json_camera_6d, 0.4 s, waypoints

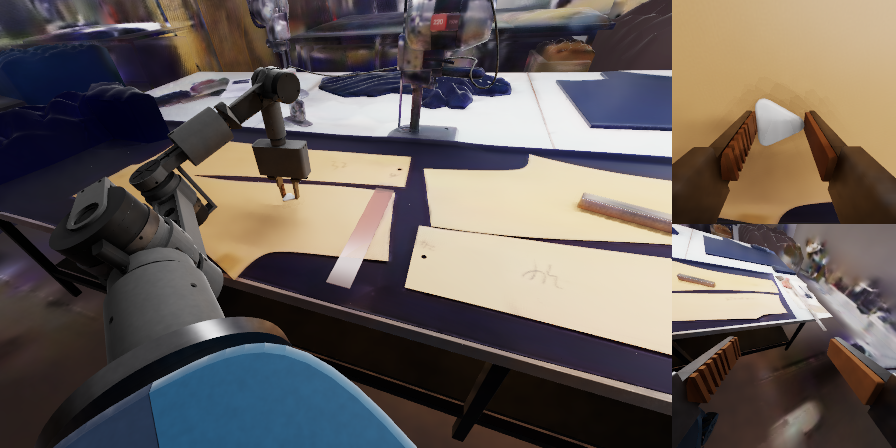R 525 217 -186, 77 -4 64, 64 17 -75, 68. L -129 -85 818, 9 77 64, 95 12 -28, 35. Base. Head 54 42. Camera 486, -8 -77 -64
{"right": {"position": [0.525, 0.217, -0.186], "rotation": [0.077, -0.984, -0.159, 0.639, 0.172, -0.750], "gripper": 0.068}, "left": {"position": [-0.129, -0.085, 0.818], "rotation": [0.296, -0.629, 0.719, 0.951, 0.125, -0.282], "gripper": 0.035}, "base": [0.000, 0.000, 0.000], "head": [0.940, 0.731]}

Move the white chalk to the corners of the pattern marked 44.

{"right": {"position": [0.525, 0.217, -0.186], "rotation": [0.078, -0.984, -0.159, 0.639, 0.172, -0.750], "gripper": 0.068}, "left": {"position": [-0.061, -0.093, 0.806], "rotation": [0.612, -0.551, 0.567, 0.786, 0.347, -0.511], "gripper": 0.032}, "base": [0.000, 0.000, 0.000], "head": [0.938, 0.732]}
